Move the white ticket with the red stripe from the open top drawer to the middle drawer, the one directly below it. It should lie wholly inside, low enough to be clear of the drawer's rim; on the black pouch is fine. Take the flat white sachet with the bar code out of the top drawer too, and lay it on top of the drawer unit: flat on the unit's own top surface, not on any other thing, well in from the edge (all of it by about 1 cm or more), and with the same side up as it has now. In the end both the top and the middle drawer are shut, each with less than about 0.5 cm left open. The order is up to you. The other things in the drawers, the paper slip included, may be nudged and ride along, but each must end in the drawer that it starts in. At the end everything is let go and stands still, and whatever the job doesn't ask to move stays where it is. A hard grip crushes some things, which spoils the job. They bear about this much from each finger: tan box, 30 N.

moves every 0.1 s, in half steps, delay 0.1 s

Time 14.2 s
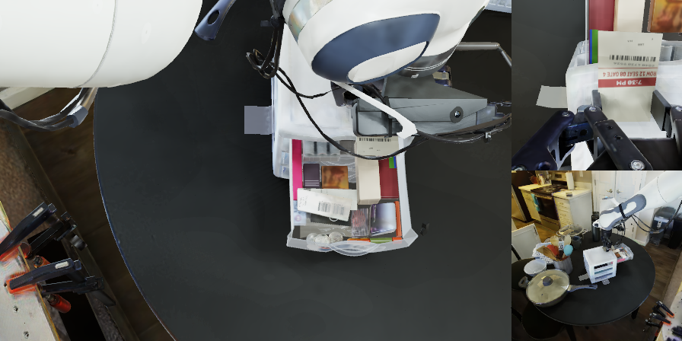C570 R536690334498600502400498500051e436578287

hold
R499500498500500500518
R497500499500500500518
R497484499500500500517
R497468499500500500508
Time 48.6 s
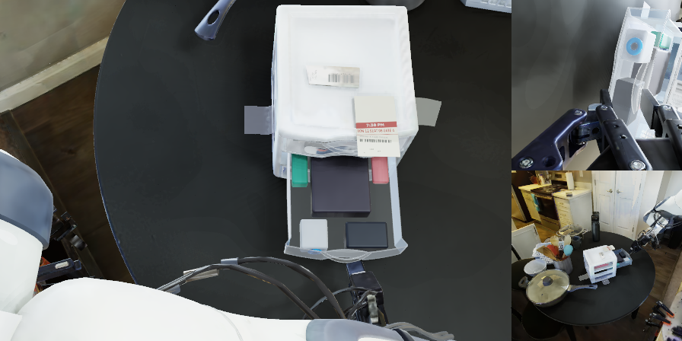C570 R530708286488559580481420557034e450590256

R484438508470468481500
R481432513475464479534
R483426517477460479534
R484422519479458478531
R485420523480454475522
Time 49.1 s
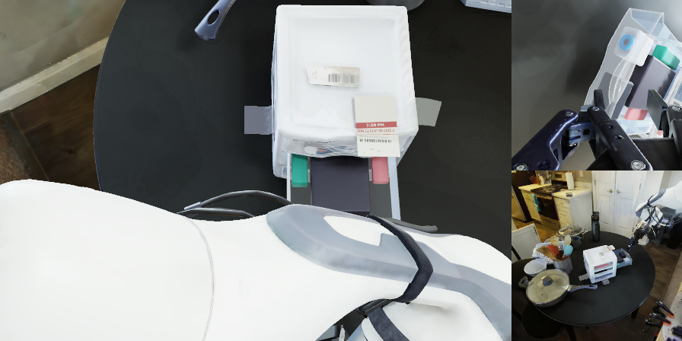C570 R531701289481576562459436565051e445583263

R486422525482454475512
R486428526482452475500
R488434530482452475500
R488440532483450477500
R491448538483450477500
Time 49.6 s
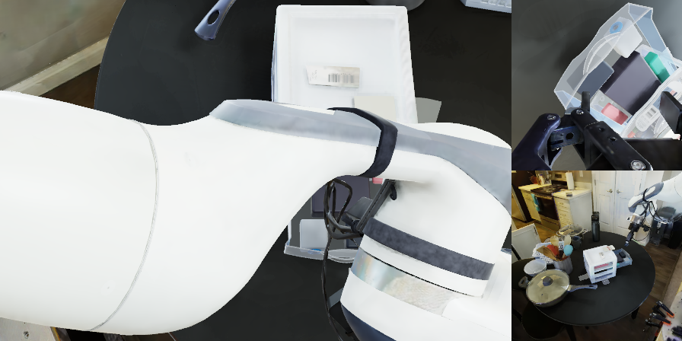C570 R533691296479587544433454559068e440578269

R491452540481450477500
R495460543481452477500
R495464544481452477500
R495466544481450477500
R495468544481450477500
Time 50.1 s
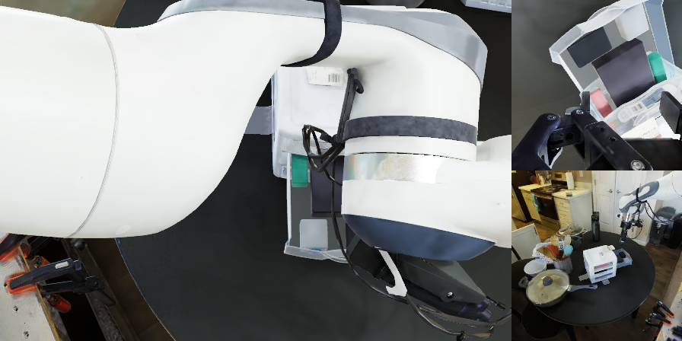C570 R536686306483595526413474541068e436576275

R495470543482452479500
R495474538482454481500
R491476522486464486500
R490482514487468488500
R488486507488472492500
